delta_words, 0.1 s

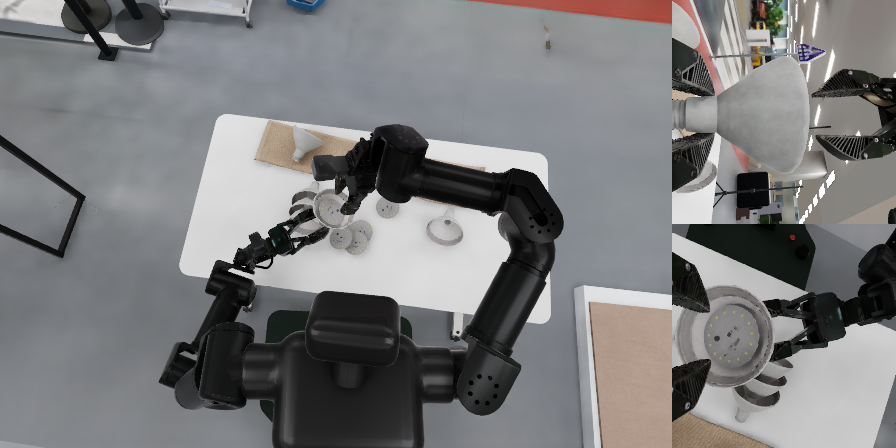R 24 1030 401, -30 95 -8, -22 1 97, 45. L -14 1144 392, 90 -13 43, 44 6 -90, 33. Camera 1354, 1 95 31, 100 -1 0

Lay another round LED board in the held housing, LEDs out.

R left 1 tipaway 0 close 3 L right 0 tipaway 0 close 33
